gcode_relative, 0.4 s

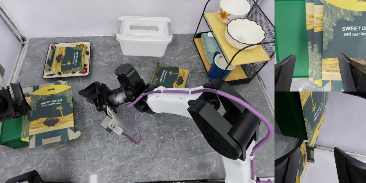R 294 174 133, -20 94 -27, -4 27 96, 56. L 237 388 160, 59 17 -79, 26 -97 -1, 66. Camera -2 -8 707, 49 1 -87, 0 -100 -1

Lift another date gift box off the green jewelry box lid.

T1 G91 G1 X-1.3 Y2.1 Z-2.0 A0.0 B0.1 C0.4 S56.2
T2 G91 G1 X-2.5 Y2.1 Z-0.7 A0.5 B0.2 C-0.3 S66.1
